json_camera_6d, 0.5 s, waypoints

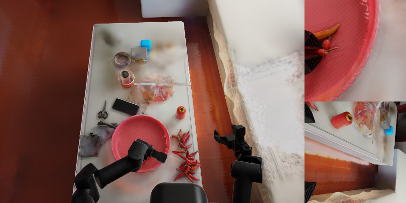R 385 142 1287, -25 -47 85, 96 -27 13, 94. L -38 332 1401, 2 43 90, -41 82 -38, 10. Camera 1440, -1 -43 -90
{"right": {"position": [0.385, 0.142, 1.287], "rotation": [-0.166, -0.844, -0.510, 0.955, -0.266, 0.130], "gripper": 0.094}, "left": {"position": [-0.038, 0.332, 1.401], "rotation": [0.910, 0.367, -0.191, -0.414, 0.825, -0.385], "gripper": 0.010}}

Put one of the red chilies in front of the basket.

{"right": {"position": [0.385, 0.142, 1.287], "rotation": [-0.166, -0.844, -0.510, 0.955, -0.266, 0.130], "gripper": 0.094}, "left": {"position": [-0.039, 0.303, 1.343], "rotation": [0.910, 0.367, -0.191, -0.413, 0.825, -0.386], "gripper": 0.001}}
